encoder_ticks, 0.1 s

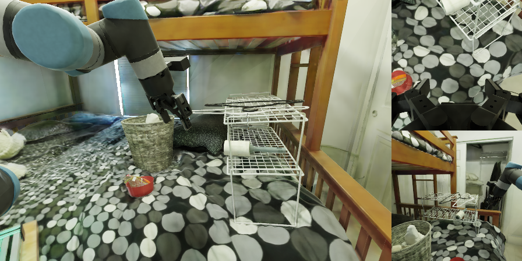R joints -203 -104 118 -127 -77 -27, 498 -6 365, 43 6 -90, 12 -99 -1, 85. Camera 218 -463 514, 57 76 -30, 80 -60 0
-262,863,3394,607,1171,1742,85

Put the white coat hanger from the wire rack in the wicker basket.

-251,942,3406,383,1248,1480,85
